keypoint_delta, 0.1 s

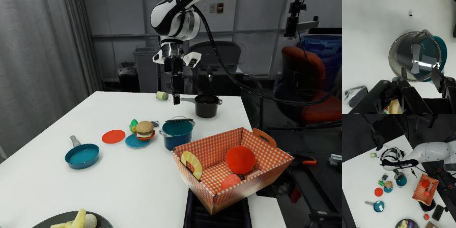R 13 328 709, 5 88 -48, 7 -48 -87, 44. Camera 473, -1 47 88, 100 3 0

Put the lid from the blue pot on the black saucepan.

R508523491495500496497492491
